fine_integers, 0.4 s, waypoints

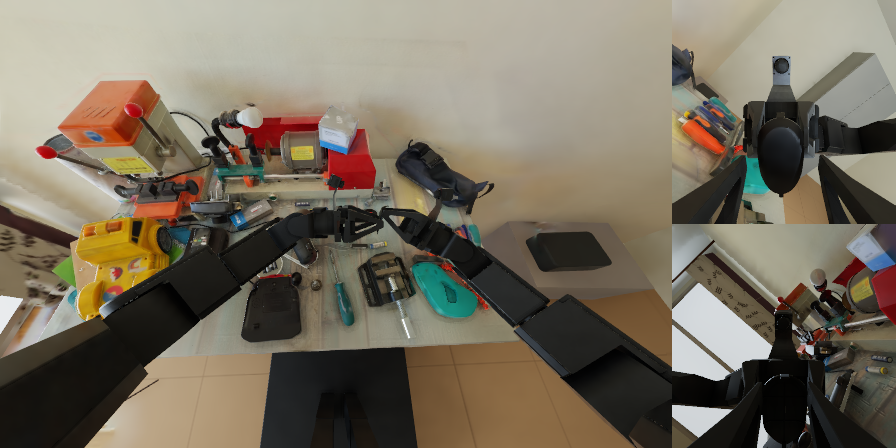R 467 -90 198, 36 90 23, 66 -7 -75, 33. L 454 -68 186, -2 -100 9, -65 8 75, 56. Base. Camera 216 25 594, 49 -1 -87, 0 -100 1
46728,-9011,19795,-13766,-2182,-9073,3301,45384,-6813,18619,14102,-5420,5618,5561,0,0,0

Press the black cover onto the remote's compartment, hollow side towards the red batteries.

46710,-9005,19777,-13768,-2180,-9068,2827,45496,-6837,18752,14094,-5465,5639,4970,-1,0,4
